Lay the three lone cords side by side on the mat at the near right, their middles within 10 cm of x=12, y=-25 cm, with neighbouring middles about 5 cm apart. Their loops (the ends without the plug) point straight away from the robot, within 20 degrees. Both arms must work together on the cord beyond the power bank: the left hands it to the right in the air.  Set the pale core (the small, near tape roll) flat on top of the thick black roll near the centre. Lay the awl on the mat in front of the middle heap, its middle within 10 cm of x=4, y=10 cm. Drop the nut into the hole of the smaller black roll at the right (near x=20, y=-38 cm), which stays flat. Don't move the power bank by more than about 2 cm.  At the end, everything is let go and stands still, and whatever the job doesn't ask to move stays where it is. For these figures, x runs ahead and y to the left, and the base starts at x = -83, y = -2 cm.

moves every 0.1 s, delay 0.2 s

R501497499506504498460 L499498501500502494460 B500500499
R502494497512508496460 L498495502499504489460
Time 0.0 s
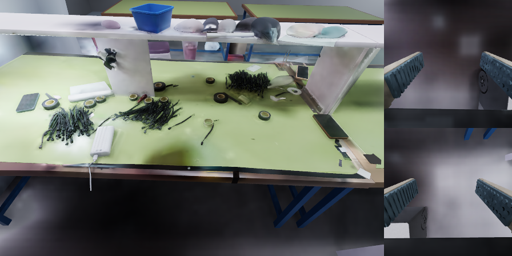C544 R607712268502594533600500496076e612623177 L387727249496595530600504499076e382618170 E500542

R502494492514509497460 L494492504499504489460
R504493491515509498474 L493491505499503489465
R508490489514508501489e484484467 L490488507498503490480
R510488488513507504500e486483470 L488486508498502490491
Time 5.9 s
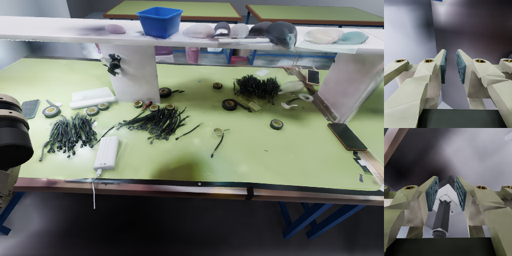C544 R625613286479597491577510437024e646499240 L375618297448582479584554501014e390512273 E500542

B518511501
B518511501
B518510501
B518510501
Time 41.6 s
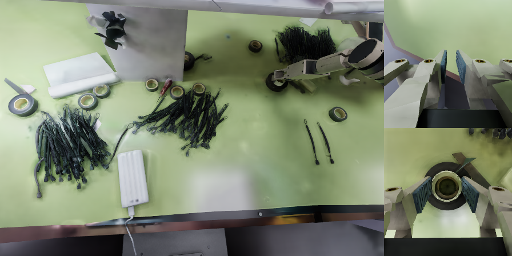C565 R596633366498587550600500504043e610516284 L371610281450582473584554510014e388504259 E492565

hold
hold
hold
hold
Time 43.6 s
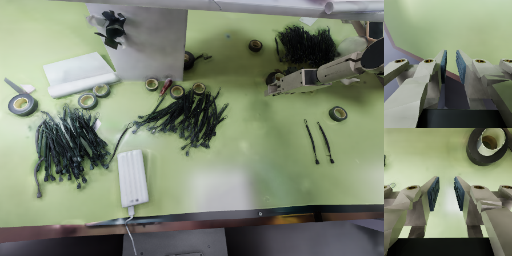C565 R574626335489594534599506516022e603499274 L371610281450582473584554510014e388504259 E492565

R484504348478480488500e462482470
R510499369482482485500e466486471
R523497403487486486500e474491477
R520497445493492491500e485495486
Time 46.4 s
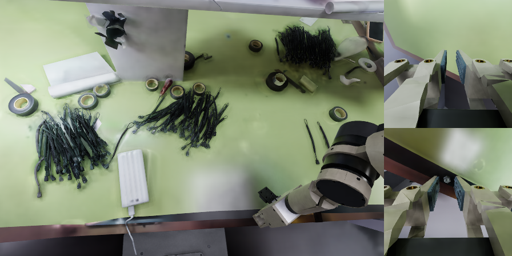C565 R563639247508599487586500550022e577498265 L371610281450582473584554510014e388504259 E492565

hold
hold
R500500500500500500486
R500500500500500500486
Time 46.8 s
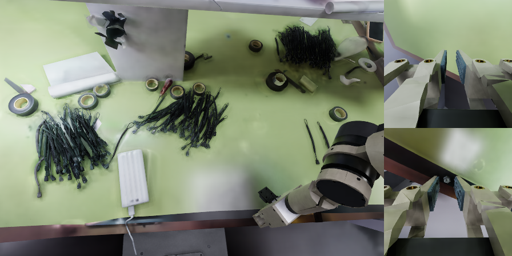C565 R563639247508599487586500550022e577498265 L371610281450582473584554510014e388504259 E492565

R500500500500500500490
hold
hold
hold
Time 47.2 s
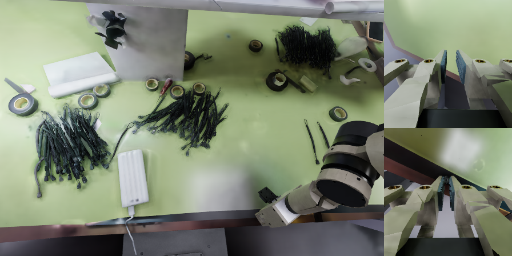C565 R563639247508599487586500550007e577498265 L371610281450582473584554510014e388504259 E492565

hold
R500489500
R500478500
R510468512503508501500
R521461523505516502500
R514476515503510501500
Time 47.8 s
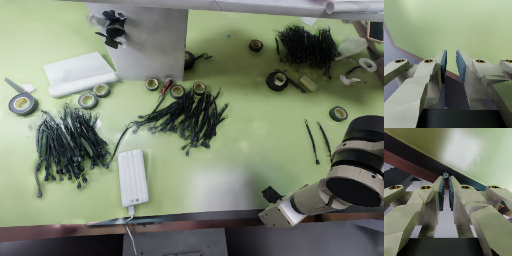C565 R564632248507599487588500548006e580493262 L371610281450582473584554510014e388504259 E492565

R502494504
hold
hold
hold
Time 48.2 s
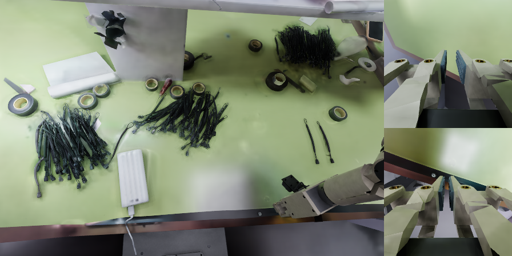C565 R569624252505599490592499538006e590485258 L371610281450582473584554510014e388504259 E492565

R500500500500500500517
R500499500500500500517
R500499500500500500512
hold
hold
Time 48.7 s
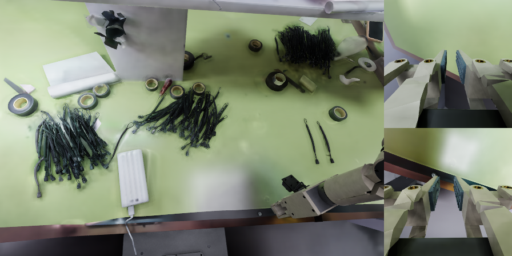C565 R569624252505599490592499538022e590485258 L371610281450582473584554510014e388504259 E492565

hold
R498504499500503500500e497502502
R493513495500511501500e490509507
R490523490501520501500e482516511
R490528487501525500500e476521512
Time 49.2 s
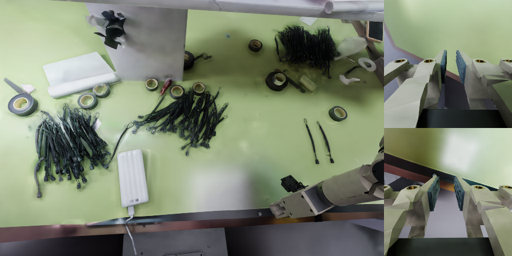C565 R568625252504599490594500534022e588486259 L371610281450582473584554510014e388504259 E492565

R491527488501525500500e476523511
R495523490501521500500e480520509
R498515493501513500500e487514505
R500505497500505499500e494505501
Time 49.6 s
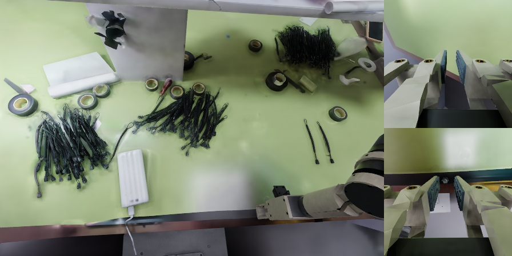C565 R563636248499600492600500498022e580494263 L371610281450582473584554510014e388504259 E492565

hold
hold
hold
hold
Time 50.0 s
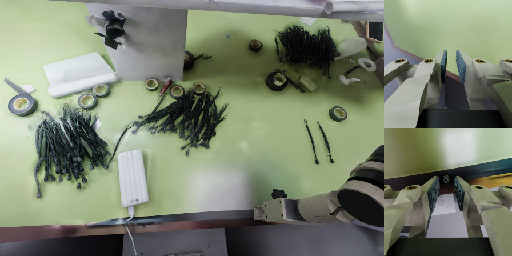C565 R563639247499600492599500490022e578497264 L371610281450582473584554510014e388504259 E492565

R500501500
R500501501
R500501502
R500502501
hold
R500501501
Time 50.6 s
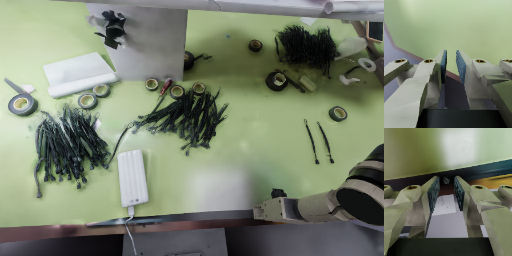C565 R562639247499600492599500490022e578497265 L371610281450582473584554510014e388504259 E492565

R500502501
hold
R500500500
R500500500
